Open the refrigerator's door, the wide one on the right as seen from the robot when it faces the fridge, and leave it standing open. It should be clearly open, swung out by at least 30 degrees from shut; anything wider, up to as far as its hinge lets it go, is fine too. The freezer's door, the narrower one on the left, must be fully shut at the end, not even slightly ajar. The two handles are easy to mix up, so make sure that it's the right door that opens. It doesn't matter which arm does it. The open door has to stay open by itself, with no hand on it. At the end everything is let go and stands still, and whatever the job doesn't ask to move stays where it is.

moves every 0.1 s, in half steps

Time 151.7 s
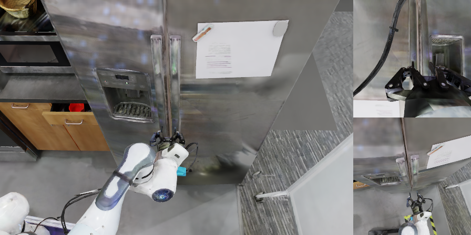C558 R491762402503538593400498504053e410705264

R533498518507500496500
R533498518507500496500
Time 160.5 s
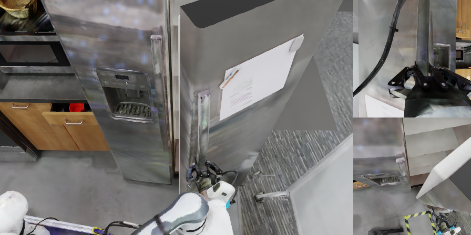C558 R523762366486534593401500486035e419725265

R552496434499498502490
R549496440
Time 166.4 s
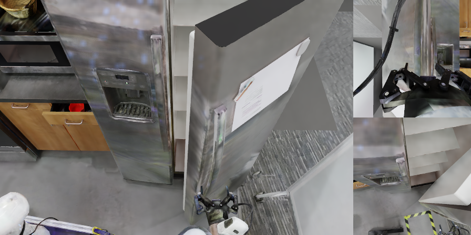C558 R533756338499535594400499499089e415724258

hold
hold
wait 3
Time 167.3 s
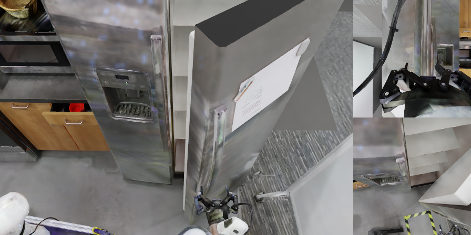C558 R533756338499535594400500499089e415724259

hold
hold
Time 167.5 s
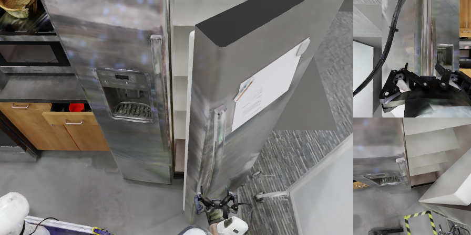C558 R533756339499535594400500499089e415724259

hold
hold
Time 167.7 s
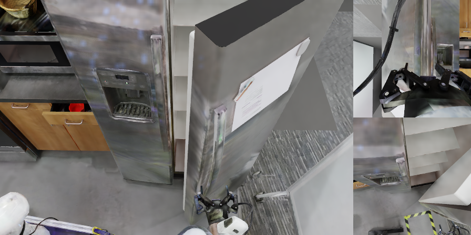C558 R533756339499535594400500499089e415724259

done
